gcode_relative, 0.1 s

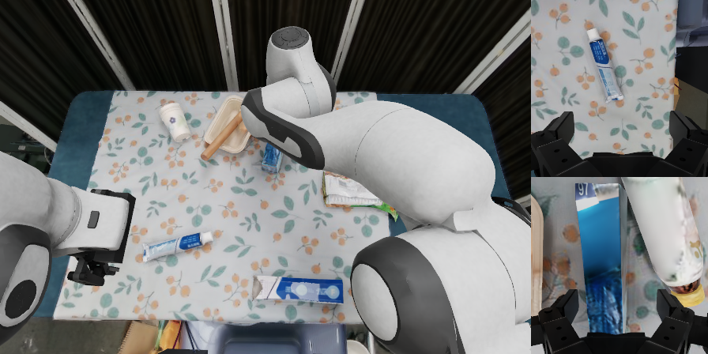R 685 -56 101, 0 0 -100, -23 -97 0, 72. L 331 242 306, 0 0 -100, -100 2 0, 85. Camera 250 -29 847, 36 2 -93, 3 -100 -1

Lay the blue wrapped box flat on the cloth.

T1 G91 G1 X1.2 Y2.2 Z-9.6 A0.0 B0.0 C-0.2 S72.0
